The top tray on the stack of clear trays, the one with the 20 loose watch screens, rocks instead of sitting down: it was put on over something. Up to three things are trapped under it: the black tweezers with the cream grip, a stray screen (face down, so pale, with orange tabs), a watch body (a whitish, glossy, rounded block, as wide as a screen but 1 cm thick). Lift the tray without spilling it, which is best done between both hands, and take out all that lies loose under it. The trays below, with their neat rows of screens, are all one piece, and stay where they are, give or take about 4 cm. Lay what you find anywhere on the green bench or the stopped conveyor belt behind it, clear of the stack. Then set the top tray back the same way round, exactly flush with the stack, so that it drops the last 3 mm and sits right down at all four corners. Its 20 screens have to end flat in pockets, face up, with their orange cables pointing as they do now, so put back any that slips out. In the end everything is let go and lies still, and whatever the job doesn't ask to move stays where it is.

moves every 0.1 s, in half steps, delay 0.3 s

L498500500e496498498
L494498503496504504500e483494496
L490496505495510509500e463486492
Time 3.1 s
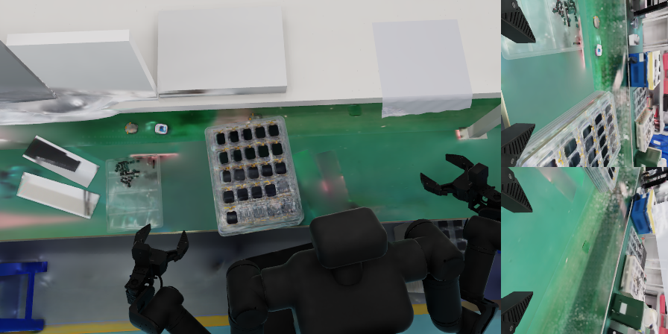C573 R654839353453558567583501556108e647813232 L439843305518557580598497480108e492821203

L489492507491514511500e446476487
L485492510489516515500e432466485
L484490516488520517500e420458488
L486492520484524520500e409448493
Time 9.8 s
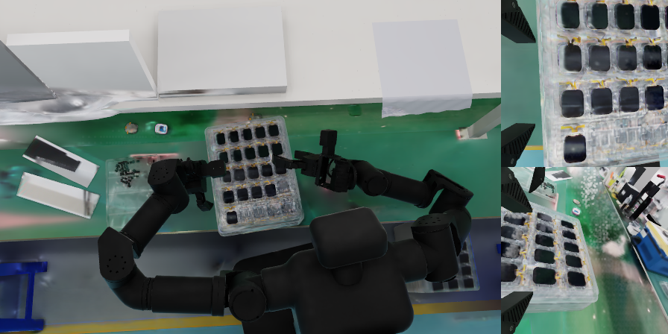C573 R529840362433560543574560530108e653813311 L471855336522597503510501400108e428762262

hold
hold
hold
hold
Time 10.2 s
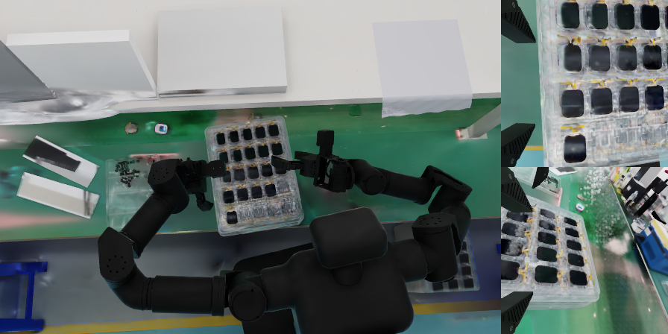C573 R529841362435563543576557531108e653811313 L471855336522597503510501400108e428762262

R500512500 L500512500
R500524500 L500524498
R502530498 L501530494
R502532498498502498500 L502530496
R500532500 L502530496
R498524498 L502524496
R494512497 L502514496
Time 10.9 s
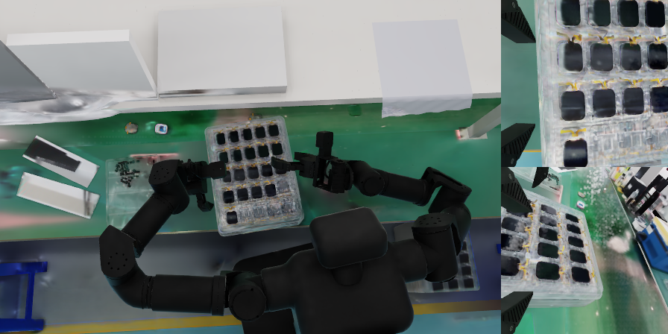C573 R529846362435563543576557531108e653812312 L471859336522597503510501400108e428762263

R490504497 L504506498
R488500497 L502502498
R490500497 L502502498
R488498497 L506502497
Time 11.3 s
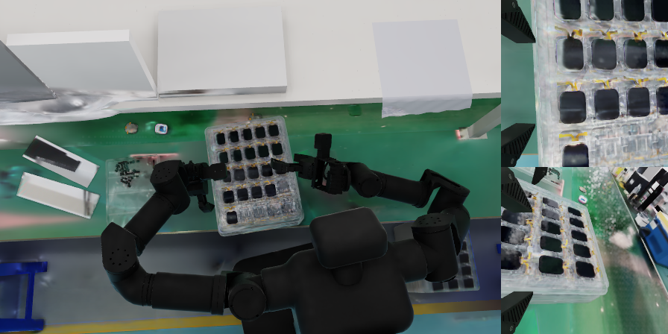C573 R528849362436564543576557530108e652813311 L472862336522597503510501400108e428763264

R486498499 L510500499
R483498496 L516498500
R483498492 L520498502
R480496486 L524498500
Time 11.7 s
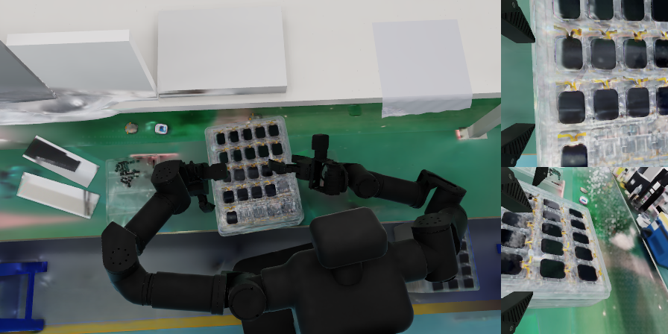C573 R527849362436564543577557530108e650814311 L472863336522598503510501401108e428763265

R484484485 L524486496
R484472485499496506500 L522474496
R482460486501496508500 L520464498502504498500
R485454487501496508500 L520462502
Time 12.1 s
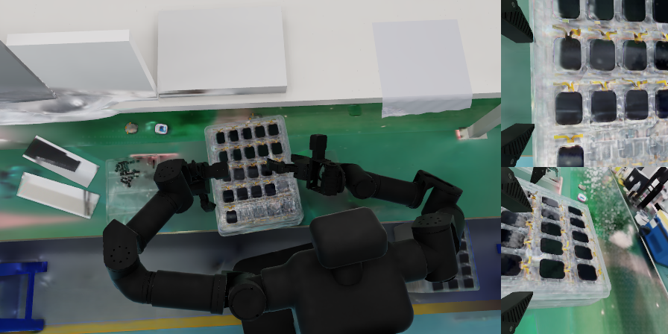C573 R527850362438565545578555528108e648815312 L473863336520598503512500401108e428762265

R485456487501496508500 L520462500502504500500
R483466490501496508500 L520474500
R485480489501496506500 L520486500502506496500
R485484487500496504500 L520494498502506496500
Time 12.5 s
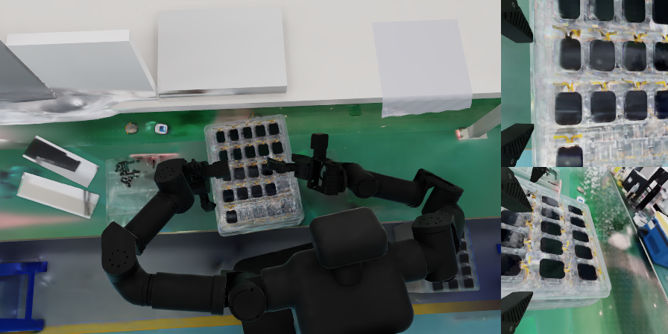C573 R526845362437564545578556529108e648814312 L472857336519598503513500401108e428761264

R482484486501496506500 L520494498502506496500
R482484486499494506500 L520494498502506496500
R482486486499494506500 L518494498
R483484488501496506500 L518494498
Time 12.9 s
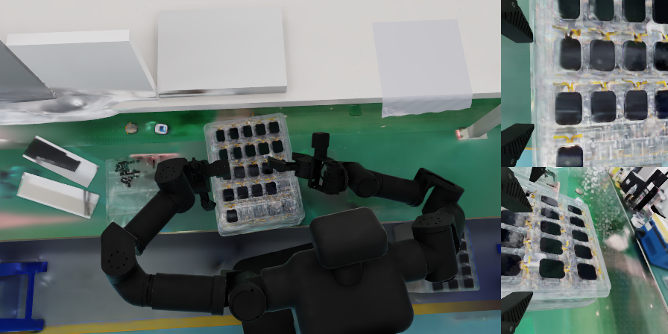C573 R527844363438564545578556529108e649814313 L473856336519598503513501401108e428761264

R483484488501496506500 L520494498
R482486486501496506500 L520494496
R482486486499496506500 L518494496
R482486484499496506500 L518494496
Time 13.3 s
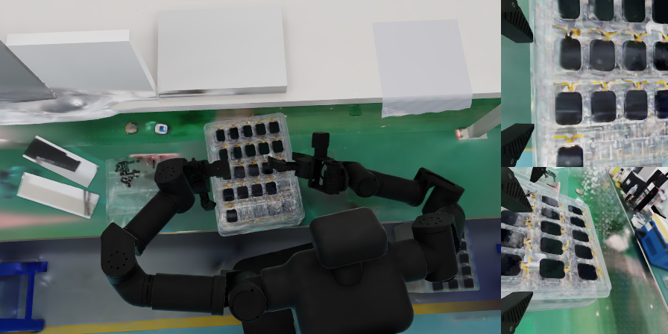C573 R527844362437564545578556529108e649814313 L473856337519598504512501401108e428761264

R482486484499494506500 L518494498
R482486486501494506500 L518494498
R482486486501496506500 L518494498
R482486486501496506500 L520494498
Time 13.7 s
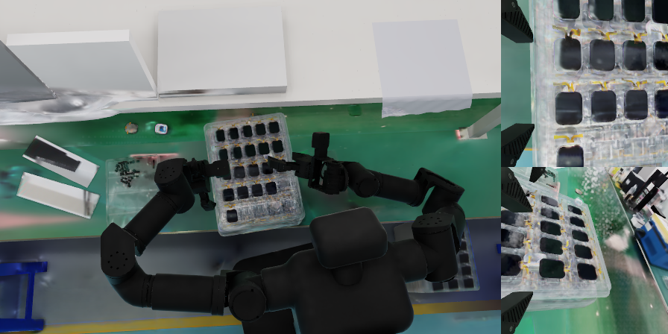C573 R527844362437564545578556529108e649814313 L473856336519598504512501401108e428761264

R482486486499496506500 L520494498
R482486486498496504500 L518494496
R495486486498496504500 L530494499
R505486489501496506500 L542494500
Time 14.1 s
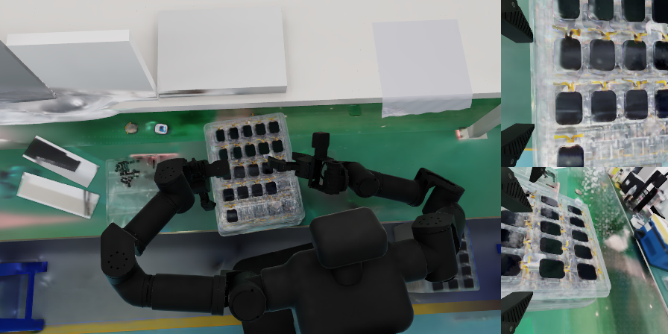C573 R527844363437563545577556529108e649814313 L473856337519598504512501401108e428761264

R513486491501496506500 L550494501
R515488488499496506500 L550494499
R513486491499496506500 L550494499
R513486491500496504500 L550494499
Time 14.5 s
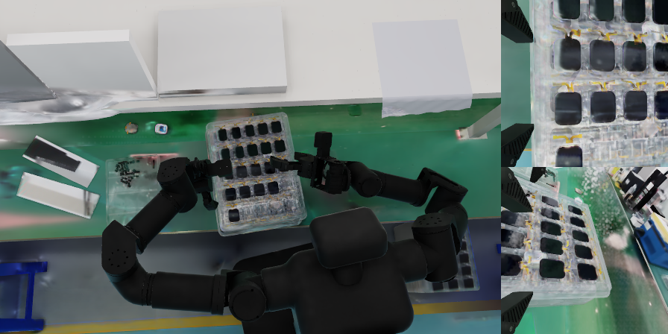C573 R530844363437564545578556529108e652812312 L476856337519598504513501401108e428761266

R513486489501494506500 L550494499
R507486487499494506500 L544494498
R509486489498496504500 L544494498500506498500
R509484489501496506500 L546494499
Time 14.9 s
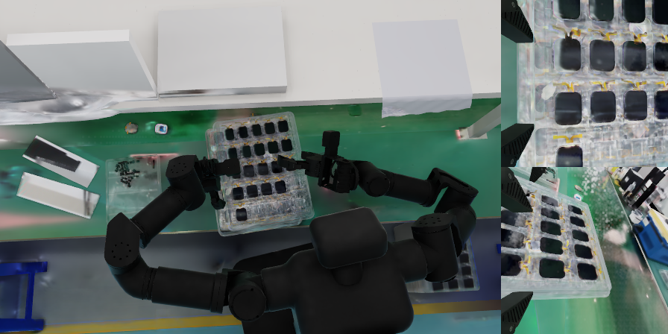C573 R535844363437564545578556529108e657810311 L481856338519598504513501401108e429760270

R513486491501496506500 L548494501500506496500
R513488489499496506500 L550494499500506496500
R513486489499496506500 L548494499500506496500
R513486489500496504500 L548492499500506496500
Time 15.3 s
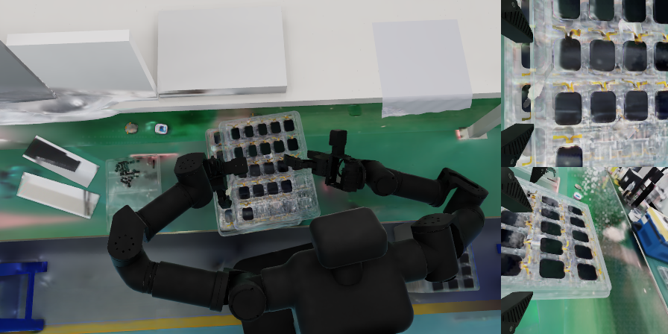C573 R542844364437564544578556529108e663806309 L488856338519598503513501401108e431759274

R513486489500496504500 L548492501502506498500
R507486489499496506500 L542494500502506498500
R507488489499496506500 L544494498500506496500
R509486489501496506500 L546494499500504496500
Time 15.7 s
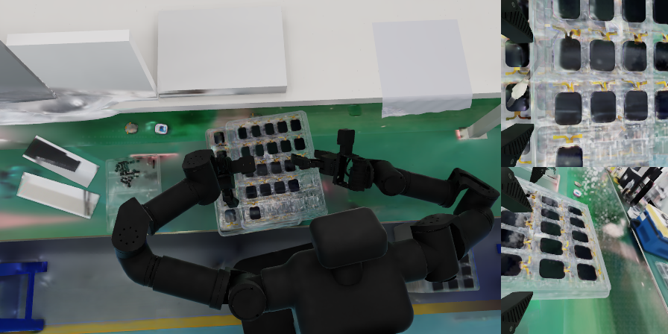C573 R547844365437564545578556529108e668801308 L493856339519598503513501401108e433759279

R511486489501496506500 L548492501502506496500
R511486489499494506500 L546492501502506496500
R513488489498494504500 L548494501502506496500
R513488489 L548494501502506496500
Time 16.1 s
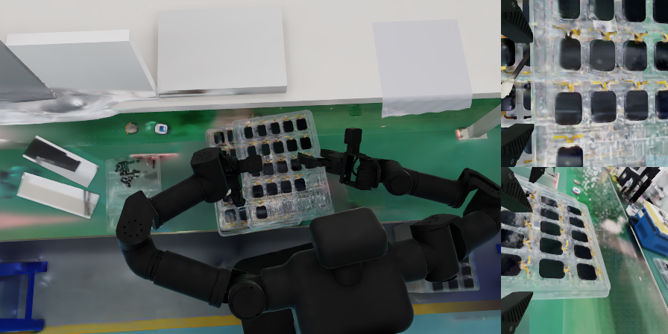C573 R552844365437564545578556528108e672797306 L498856339519598503513500401108e435759283

R511488489501496506500 L548492499
R505488487499496506500 L542492500
R507488487498496504500 L542492500
R509486487501496506500 L544492502
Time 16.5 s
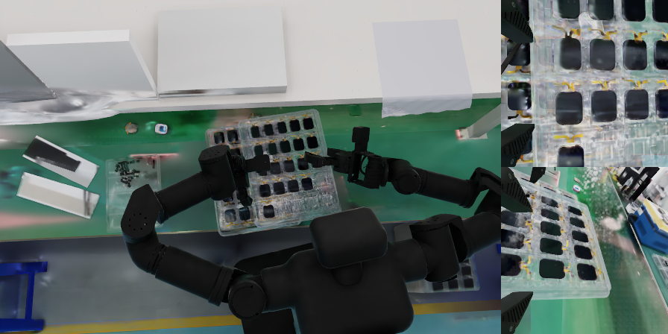C573 R559844366437564544577557529108e677790305 L505856340519598503513500401108e437759288

R511486487501496506500 L546492501
R511488485498496504500 L546494501
R511488487500496504500 L546494501
R511488489501496506500 L549492503
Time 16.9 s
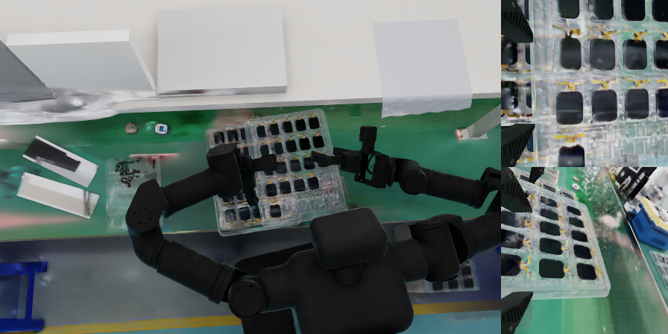C573 R564844366437564544577557528108e681784303 L510856340519598502512500401108e440759292

R511488487501494506500 L548492501
R511488487498494504500 L548492501
R501488486498496504500 L536492502
R501488488500496504500 L536492502
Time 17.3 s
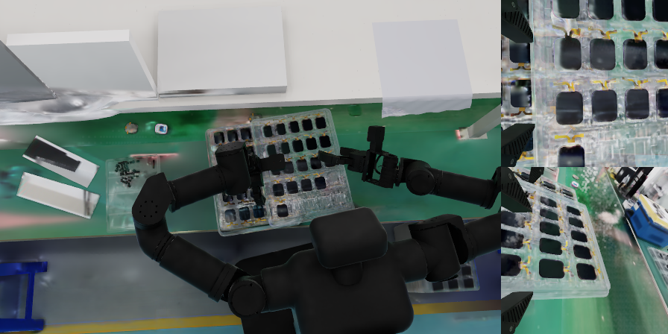C573 R570844367437564545577557528108e684777302 L516856340519598502512500401108e443760296

R505488485501494506500 L542492502
R511490487500496504500 L548492501
R513492487 L549492503
R511492485498496504500 L547492503
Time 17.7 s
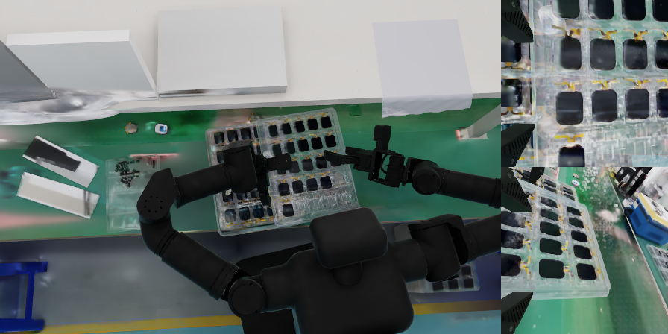C573 R575843367437564544577557529108e686770301 L521856340519598502512500401108e446761300

R511492485498494504500 L547492503
R511490485499494506500 L547492503
R511492487498496504500 L549490503
R503494488 L538490502
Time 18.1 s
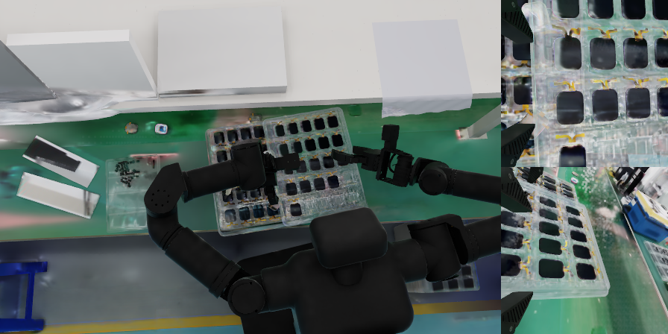C573 R581843367437564544577557528108e687761300 L527856341519598502512500401108e450762304

R501492488500496504500 L538490502
R507490489501496506500 L544492502
R513492489498496504500 L548492501
R513494489 L549492503
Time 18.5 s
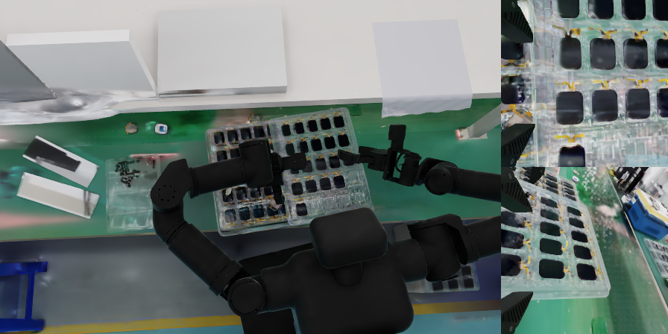C573 R585843367437564544577557528108e687754299 L531856341519598502512500401108e454763307

R511492491 L549490505
R511492493 L549490503
R511492493500496504500 L549490503
R511492493500496504500 L549490503
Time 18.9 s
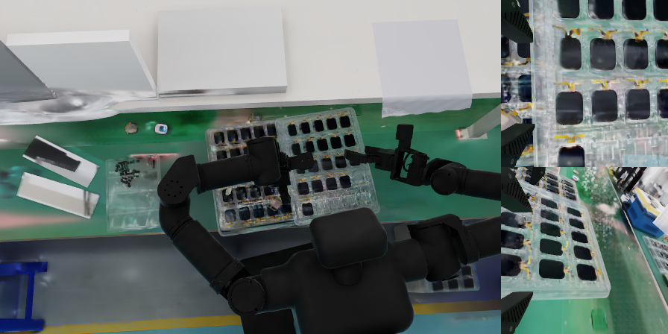C573 R591843367437564544577557528108e687748298 L537856341519598502511500401108e458765310

R503492492500496504500 L540490502
R503490492500496504500 L540490502e524488516
R505490491501496506500 L544492502e528488517
R511492493501496506500 L547490505
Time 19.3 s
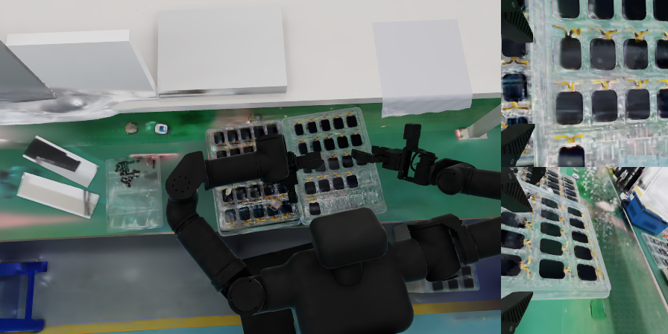C573 R597844367437564544578557528108e687743297 L543856342519598502511500401108e463766313

R511492493 L547490503
R511492493 L549490505
R511492493 L549492503
R511492493 L549492503
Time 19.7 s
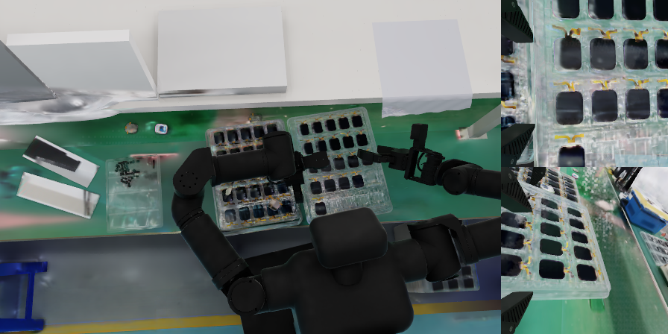C573 R602843368436564544577557528108e686739296 L548856342519598502511500401108e467765316

R510492495 L549490503e534488515
R499492494 L538490502e525484512
R495502492 L533500505
R495510492 L533510505
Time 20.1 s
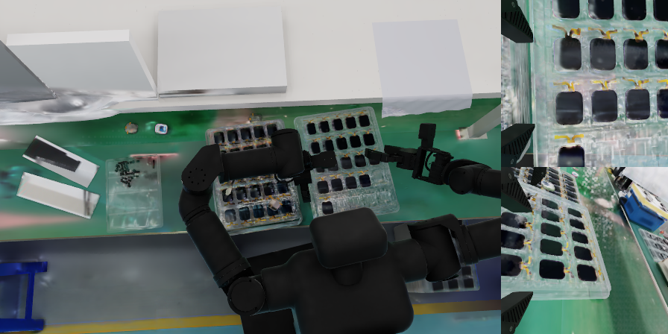C573 R608843368437564544577557528108e685736295 L554856342519598502511500401108e472766318

R499518492 L536516502
R497518492 L536516502
R497516492 L534514501
R489518493 L526516501
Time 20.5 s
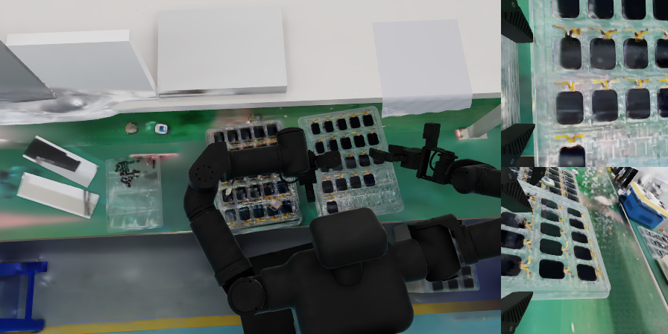C573 R612846369437564544577557529108e686737295 L558859343519598502511500401108e476766320

R483522492 L520518500
R479522490 L518520498
R481520490 L520518496
R481516490 L518514498
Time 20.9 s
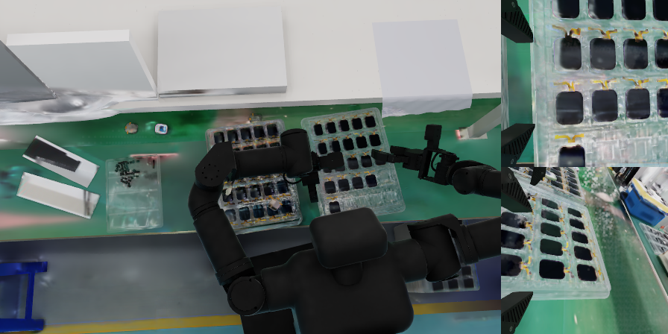C573 R614850369436564544577557529108e686740296 L559864344519598503511501401108e478769320

R479514492 L518512498
R479512492 L518510498
R481512492 L520508498
R481510492 L520506498
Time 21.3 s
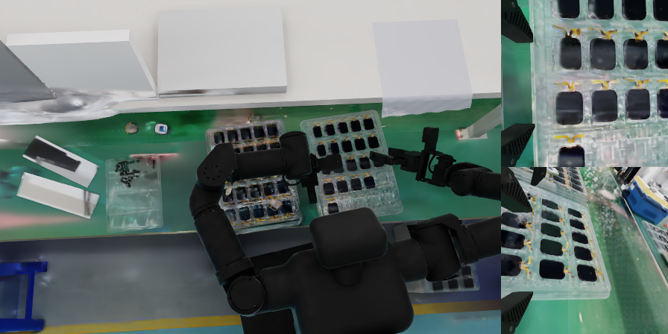C573 R614855369436564544577557529108e687745297 L559868344519598503511501401108e479771320

R481508490 L520506498
R481506490 L520506498
R481506492 L518504498
R479504492 L518502500e504518498
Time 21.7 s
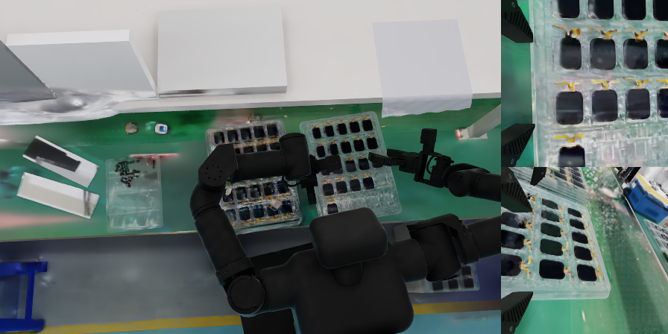C573 R614858369436564544577557529108e688748297 L559871343519598502511500401108e479773320

R481504492 L518502500e504520498
R479504490 L520500498
R479504490 L518498498
R479504490 L518498500
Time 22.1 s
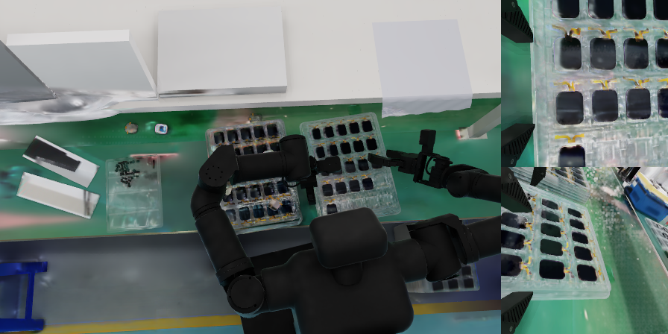C573 R614860369437564544577557529108e688750297 L560873343519598503510501401108e479775320

R479504492 L518500500
R479504492 L518502500
R481504490 L518502498
R481504490 L518502498
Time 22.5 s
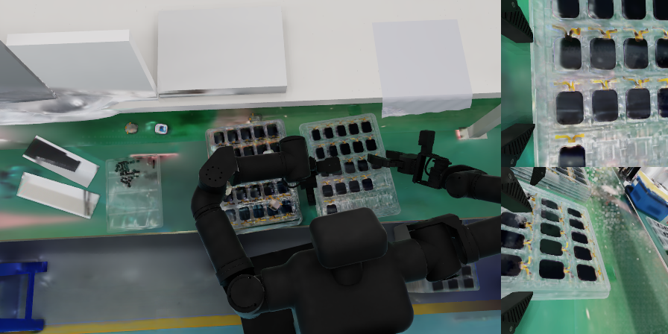C573 R614862369436564544577557529108e688751298 L559875343519598502511500401108e479776320

R481504492 L518500500
R481500492 L518498500
R481496492 L520494498e506512499
R481496492 L520494498e504512500
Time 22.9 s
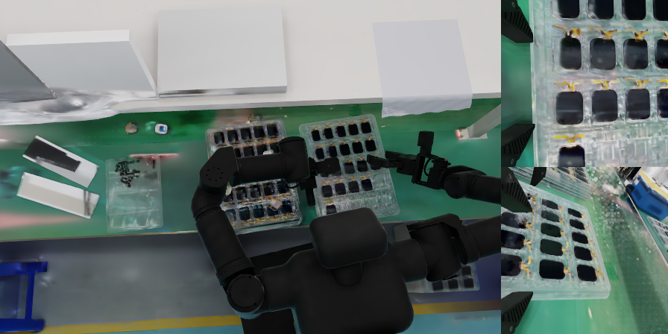C573 R614863369436564544577557529108e688753298 L559877344519598503511500401108e479778319

R481496492 L520492496
R479494490 L518490498
R479494490 L518490498
R479494490 L518490498
